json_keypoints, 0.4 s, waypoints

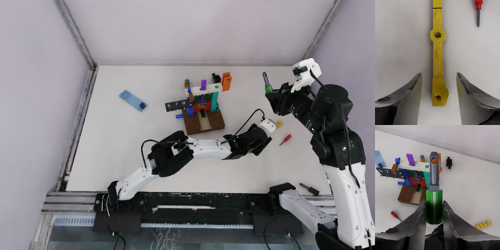R 244 -214 430, 90 39 -21, 40 -92 -2, 20. L 260 -265 63, 56 -63 -53, -75 -67 0, 42. Camera -185 27 990, 49 1 -87, 1 -100 -1
{"right": {"points": [136.2, -261.3, 455.4, 235.9, -196.1, 430.6, 251.6, -232.5, 429.9]}, "left": {"points": [192.7, -188.7, 126.0, 237.4, -285.4, 62.7, 283.4, -244.4, 62.6]}}

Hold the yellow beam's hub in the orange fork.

{"right": {"points": [136.2, -261.3, 455.4, 239.8, -205.1, 430.5, 247.7, -223.5, 430.1]}, "left": {"points": [194.5, -189.8, 126.9, 240.4, -286.6, 64.6, 286.1, -245.0, 64.3]}}
